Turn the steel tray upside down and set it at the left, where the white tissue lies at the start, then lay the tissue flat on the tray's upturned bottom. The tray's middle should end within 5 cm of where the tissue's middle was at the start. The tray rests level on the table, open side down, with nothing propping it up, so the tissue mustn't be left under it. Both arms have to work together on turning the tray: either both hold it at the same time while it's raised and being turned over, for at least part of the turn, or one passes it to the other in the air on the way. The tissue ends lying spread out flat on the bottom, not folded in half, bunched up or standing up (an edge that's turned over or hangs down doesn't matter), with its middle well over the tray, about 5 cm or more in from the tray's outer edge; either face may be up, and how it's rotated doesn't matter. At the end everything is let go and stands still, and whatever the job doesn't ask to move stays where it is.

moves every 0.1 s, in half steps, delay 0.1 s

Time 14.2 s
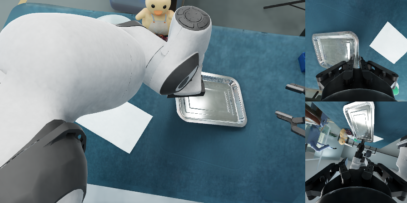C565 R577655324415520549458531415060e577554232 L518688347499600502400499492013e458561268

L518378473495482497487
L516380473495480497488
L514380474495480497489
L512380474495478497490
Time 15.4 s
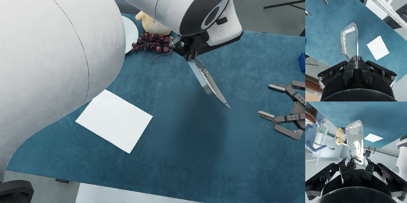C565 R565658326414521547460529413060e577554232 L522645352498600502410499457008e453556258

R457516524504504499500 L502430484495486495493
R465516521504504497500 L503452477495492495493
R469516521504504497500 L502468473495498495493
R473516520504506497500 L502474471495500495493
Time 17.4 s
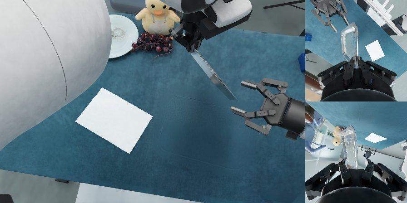C565 R553663331415521548459531414060e572554237 L522637350500600499413499451008e451555255

R504492501 L503500504
R502492502 L503500504
R500492502
R498492502
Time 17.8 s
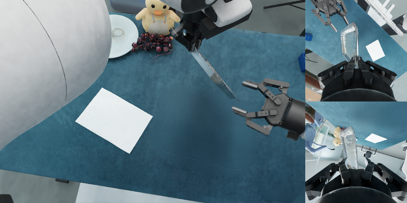C565 R553663331415521549458531415060e572554237 L522637350500600500413500451008e451555255

R498492500
R498494500
R500496500
hold
hold
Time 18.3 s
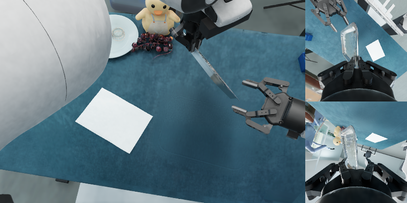C565 R553662331415520549459532415060e573554236 L522637350500600500413500451008e451555255

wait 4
R495494495502502486500
R488490490504504473500
R469494498505502475500
R448490505504500487500
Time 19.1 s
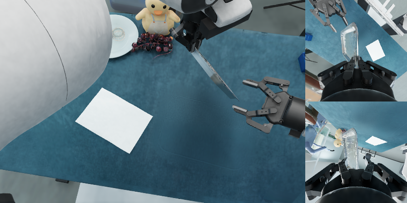C565 R553663333418528550460536416060e575554232 L522637350500600499413500451008e451555255

R448500505503500493500
R457516508
R471522506
R482522505
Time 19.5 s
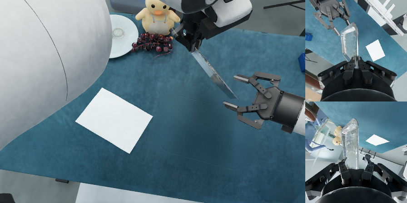C565 R546661334417527550461538416060e578554227 L522637350500600500413500451008e451555255

R492520501499502494460
R498520500499502494460
R498518500499502494460
R498518500499502494460
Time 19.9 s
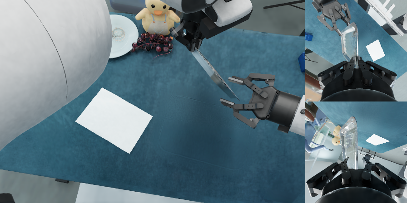C565 R546661334417527550462537416040e577554228 L522637350500600500413500451008e451555255

R498516500499502494460
R498516500499502494469
R498512498499502496478
R498508498500502498486
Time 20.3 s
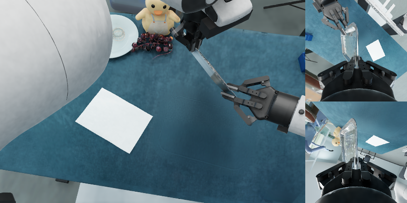C565 R545663334418529550462538416010e577554229 L522637350500600500413500451008e451555255

R502504500500502500490
R502502500500502500490
R502500500500502500490
hold
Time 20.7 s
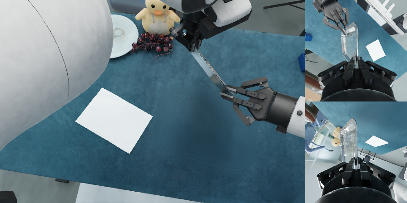C565 R545663334418529550462538416010e577554229 L522637350500600499412500452008e451555256

hold
L500496498
hold
L500498498502498500527
L500498498502498500527
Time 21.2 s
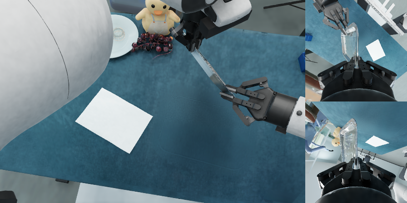C565 R545663334419529550462538416010e576554229 L522637351500600499413500451009e451555256

R504500499 L500498498502498500525
R506494501500500502491 L493502497500502502516
R500486502503498504491 L491508495498504502507
R496484503503496504491 L491512495
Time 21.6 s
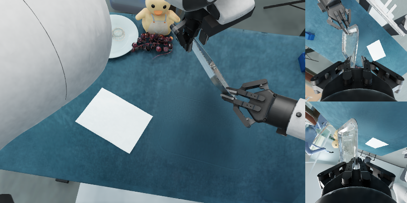C565 R546665334420531551461538416009e576554229 L523635351501600501414501450034e451555255

R494484503503496504491 L491512495
R494484503503496504491 L493510495
R496488503 L493508497
R498492502 L496504501
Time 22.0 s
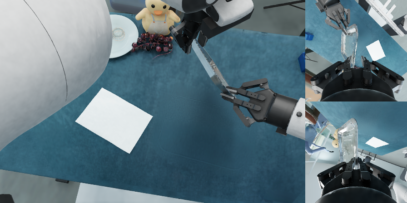C565 R546664334419530551461538416009e577554229 L523637350501600500413500450034e451555255

hold
hold
R506498497496500503491 L484472502502504500500
R512496496492502503491 L470446502502506500500
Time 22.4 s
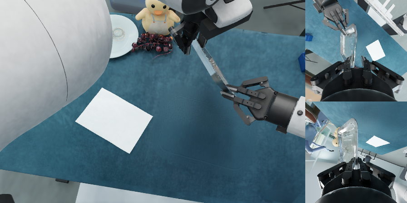C565 R546663334419529551461538416009e577554228 L522637350500600499412500452034e450555255

R512496498490502503491 L468440503
R518496501482506505491 L444438502500508500500
R529500504475512506491 L419446501500512500500
R535508507472514504491 L415456502500510500500
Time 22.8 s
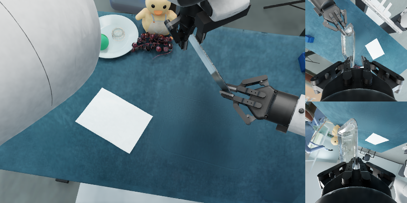C565 R543659334416527548462533414009e578554227 L519631350501600500410501457034e449554252

R546514510466520503491 L398478496500514500500
R556520512458524504490 L387500486498520502500
R557514516460526504490 L396514476498520502500
R540502512463520507491 L419540469500524500500
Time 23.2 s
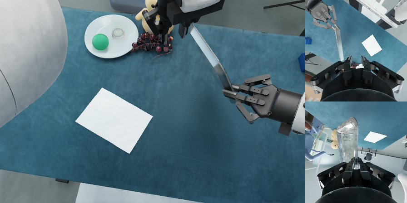C565 R548660335419531549454517413009e579554225 L506629351500600499406500465034e445553249

R524498511463516509491 L444560463502528500500
R513496508467514509491 L463564467504528497500
R513496508467514507491 L475576467504528497500
R513496508467514507491 L479580469504530497500
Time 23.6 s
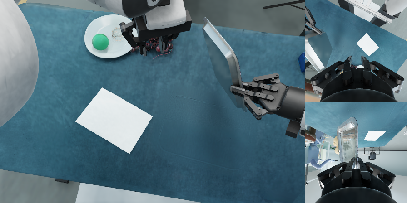C565 R551659336420534549448499415009e580554224 L498638346499600497402499478034e442552244

R513496508467514507491 L483586468506532497500
R511496507474510504491 L489564477506522497500
R511498507474510504491 L491564477506522497500
R511498507472512504491 L490566475506526497500
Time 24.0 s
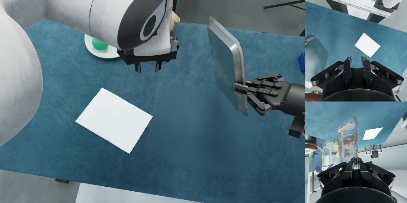C565 R553658336420537548444484419009e580554223 L495650342499600497400499492034e441552243

R513496508469514506491 L490576471506530497500
R511498507476510503491 L493558477506522497500
R511496507476510503491 L492562475506524497500
R511496507473512506491 L493566477506526497500
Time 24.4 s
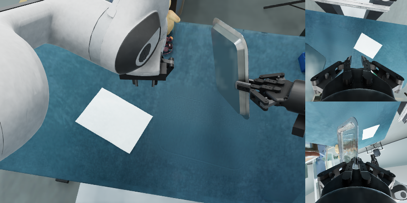C565 R554658337421540546441471424009e580554222 L494661338499600497400499505034e441552243

R513496508469512506491 L490576473506530497500
R509496507476510503491 L493560481506522497500
R509498507474510504491 L493566481506522497500
R507498507473512506491 L494570483506526497500
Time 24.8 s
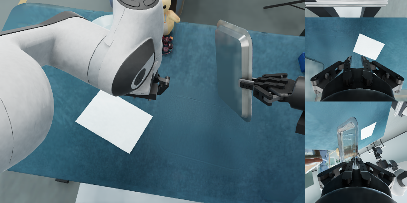C565 R556657338421542545439459432009e579554222 L491671333499600498402499518034e441552243

R507498507469512506491 L493584479504530497500
R507500505477510505491 L496568484504522497500
R505500505475510506491 L496572484504522497500
R505502503473510506491 L496576486504524497500
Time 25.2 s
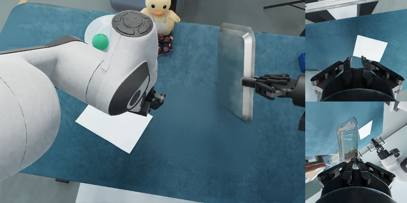C565 R557656338421544543438448441009e579554222 L489681329499600498405500531034e442552245

R505502503469510508491 L494586483504528497500
R503502504477508505491 L496568488504520497500
R503502506473508506491 L499574490504518499500
R503506506469510506491 L501578494504518497500
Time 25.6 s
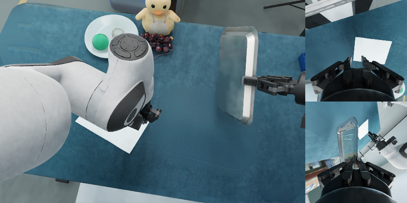C565 R558655338421546542438438451009e579554222 L488692325499600498409500542034e445553250

R503506506467510509491 L501584494504520497500
R503506506467510509491 L501590496502514500500
R503508506467510507491 L502588500502510500500
R505508505471508506491 L505578505502506500500
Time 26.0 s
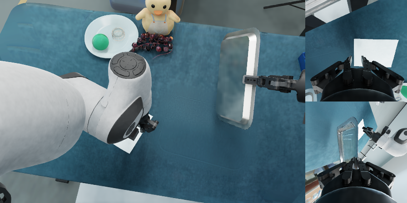C565 R558655338421547539440428465009e578554223 L487703323499600498413500550034e449555257

R503508506474508504491 L507566509
R503508506480506503491 L508550511
R503508506476508503491 L510540513
R503506506473508506491 L510534515
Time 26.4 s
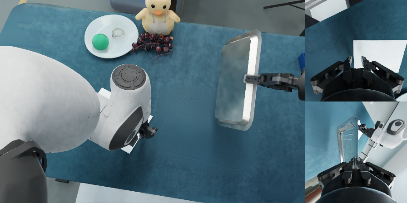C565 R558655338420548537442422475009e578553224 L486711322499600498414500551034e453558263

R503506506471508506491 L510530517
R503506506475506506491 L512524516
R503506508469510506491 L512524516
R503508508461512510491 L513524518
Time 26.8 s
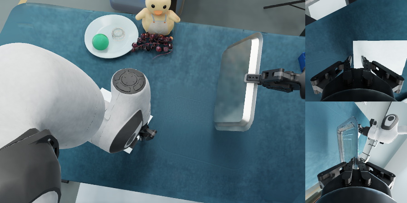C565 R559654338419548534445417488009e577553226 L486714322499600498414500551034e454559266

R503508508467510507491 L513522518
R505508507463512509491 L512522516
R505508507457514510491 L512520516
R505508507467510509491 L512516516
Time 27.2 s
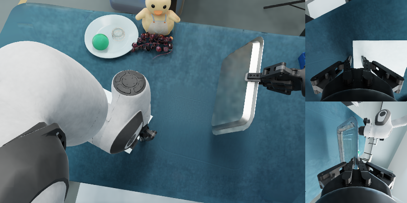C565 R559654338418549530451413507009e575553228 L486715322499600498414500551034e455560268

R503508508478506503491 L512516516
R503510508488502500491 L512516516
R503508506494500499491 L512516516
R501508506 L510516515
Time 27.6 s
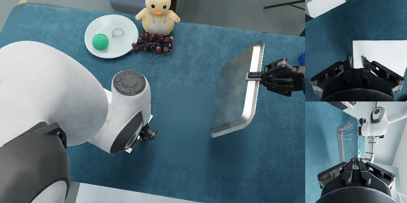C565 R559654338418549529453413515009e574553230 L486716323500600499414500551034e455560268

R501508506 L508516511
R501506504 L505516507
R501504504 L505514503
L503514504
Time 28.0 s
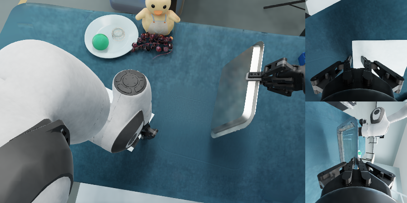C565 R560655339418550528453413516009e574553231 L487716323500600500414500551034e456560269

L503514504
L503514504
L503514504
L503514504
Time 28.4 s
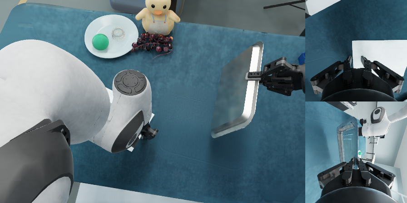C565 R560655339418550527452414516009e573553232 L487716323500600500414500552034e456560269

L503514504
L503514504
L503514504
L503514504
L503500504
L503488504
L506488511
L508488517
L508494515
L505500509
L500500502498498500466
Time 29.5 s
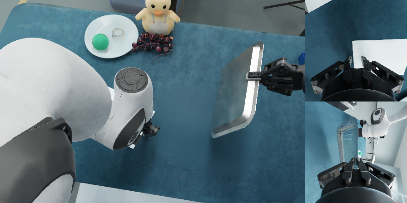C565 R560655339418550527452414516009e573553232 L488716326500600501414500552034e456561269

L498500500498498500466
L498500498498498500469
L499502492496498501479
L495504491496498503488
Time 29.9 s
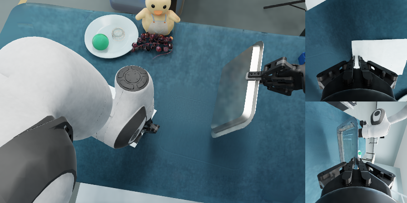C565 R560655339418550528452414516009e573553232 L489715327501600501414500552009e456561269

L495502493496498503491
L495502493496498503491
L495502493496498503491
L495502493
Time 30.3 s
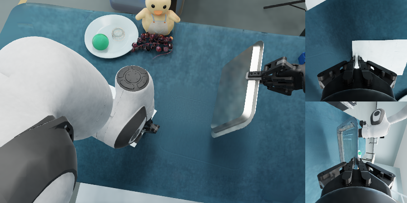C565 R560654339418550528452413516009e573553232 L489715327501600501414500552009e456561270

L495502493
L495502493
L495502493
L493478495501498504491
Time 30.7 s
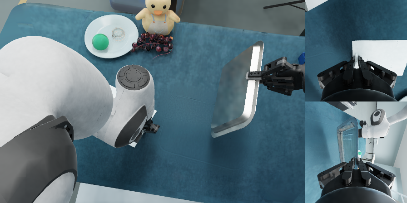C565 R560654339418550528452413516009e573553232 L489715327500600500414500551009e456561269

L489452495503498508491
L484424500508500517491
L483398508517500522491
L484376518524500529491
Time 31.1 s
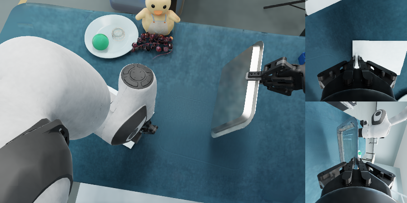C565 R560655339418550528452413516009e573553232 L485712326491600500415492551009e454559266

L485364522531500532491
L493388519525498523491
L491390520525498521491
L486392518525500523491
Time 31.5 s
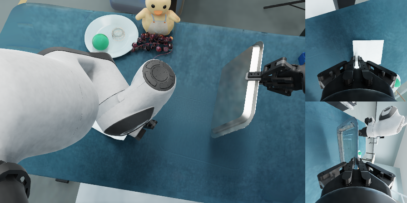C565 R560655339418550527452413516009e573553232 L482698328475596510418473550009e449555256

L490408516521500519491
L492400515520502515491
L492394515518502512491
L492402513516502510491
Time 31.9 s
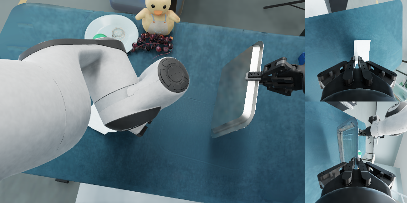C565 R560655339418550528453413516009e573553232 L478688331463591517422460547009e445553250

L488394514513500504491
L486390514510500501491
L488400512510500499491
L480404513506496497491
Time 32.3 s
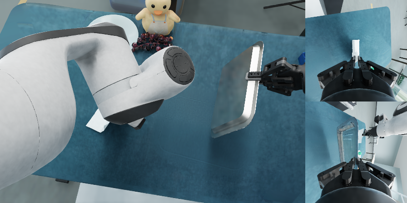C565 R560655339418550528453413516009e573553232 L475676334458589520423454543009e441552244

L471408512503488495491
L462424514501476494491
L458438514501466492491
L456454514501458492491
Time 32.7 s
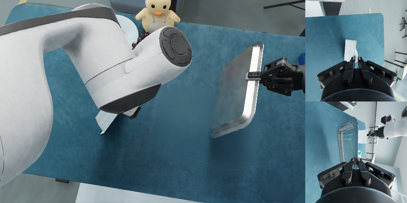C565 R560655339418550528453413516009e573553232 L468667336455588516419452534009e438552241

L456466514503452492491
L460472514503448492491
L462478516503446492491
R470506500 L468482517503450493491
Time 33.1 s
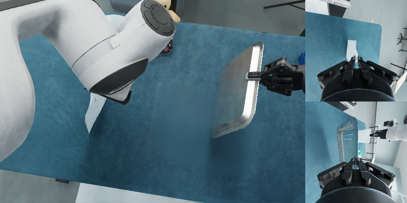C565 R560655339418550528453413516009e573553232 L459663338452588505413452513009e437552242

R439510500 L472482518503454493491
R419514499 L480484515503458493491
R403516498 L482484515501460494491
R401514498 L482482515501460492491
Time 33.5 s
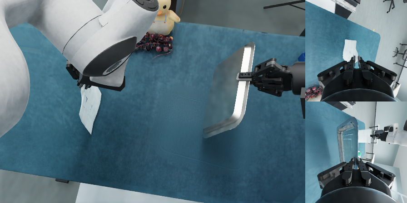C565 R550656339418549528453413516009e573553231 L452663339452588495413452493009e439552245

R407512497 L484482514503462492491
R409512499 L482482517503462492491
R409512499 L480482517503462493491
R411512498 L482480517503462493491
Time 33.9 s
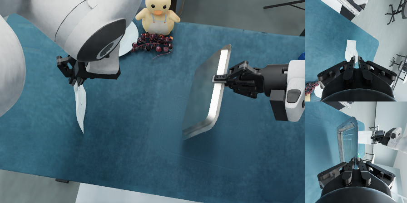C565 R536658339417549527453413516009e572553230 L447662341454588487416452476009e439553248

R409514499 L482482517503462493491
R407514499 L482482517503462493491
R411514498 L484482516503462493491
R409516501 L482480517503462492491
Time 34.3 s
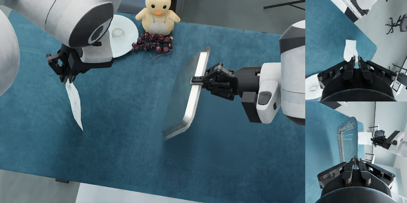C565 R522660338417549528454413517009e570553231 L441661342456587478422451461009e440553252

R409518501 L482480519503460492491
R413520502 L482480519503462492491
R412524504 L482480519505462493491
R408526505 L482480519505462493491
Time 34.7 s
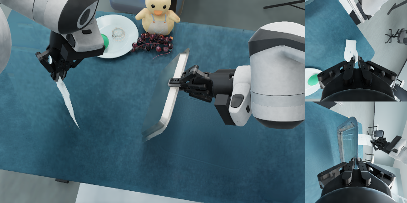C565 R508660337417548528455412517009e566553232 L436660344462588471431452446009e440554255

R410526509501500494491 L484480518505462493491
R407526511501498494491 L485480520503462493491
R404524518501498494491 L483480521503462493491
R406522521503498493491 L485480522505462493491
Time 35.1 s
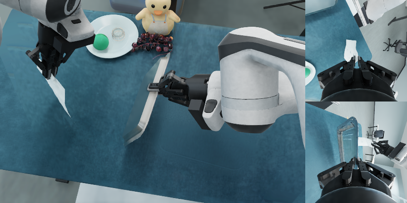C565 R495663335417549528455413518009e562553234 L430659345467587464442452434009e440555259

R404524522503498493491 L483480523505462493491
R404526522503498493491 L483480523505462493491
R408526521503498495491 L485480520505464491491
R430522522503498495491 L495480519505474491491
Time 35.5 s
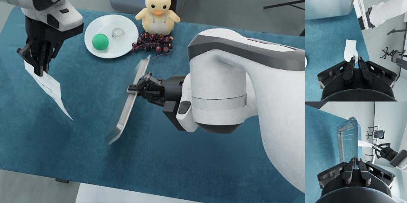C565 R482664335417549527454413518009e556554237 L425659347474588459456452424009e440556262

R439520523503500495491 L499480518505478493491
R447518524503500495491 L503480518505480493491
R448514521503500495491 L506480515505480493491
R452514519503498495491 L506482515505482493491
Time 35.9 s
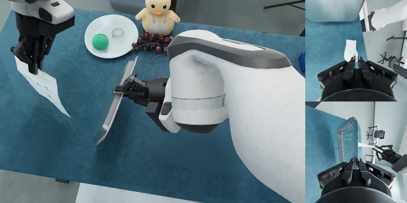C565 R475666336417549528454413518009e551555240 L422658348478588457464452420009e439556265

R456514518503498495491 L506482515505486491491
R462514517503498495491 L506482515505488491491
R464512519503498495491 L508482513505490491491
R466512517503498495491 L508482513505490493491
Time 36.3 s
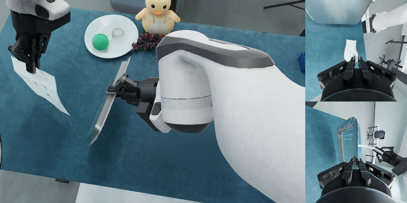C565 R471667336417549527454413518009e548555241 L421658349480588456469452418009e439557266

R466512517503500495491 L510480513505490493491
R468512517 L510480513505490493491
R474510516 L512482512507492491491
R478510515503498495491 L514482512507494491491
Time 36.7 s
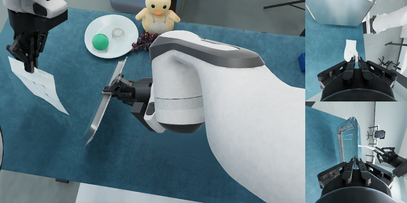C565 R468667336418550527454413518009e547556241 L420658349482587455472451417009e439557267

R484508516504498497491 L516482512507496491491
R484508516 L516482512505498491491
R486508516 L516482512505498491491
R486508516 L513484508505500493491
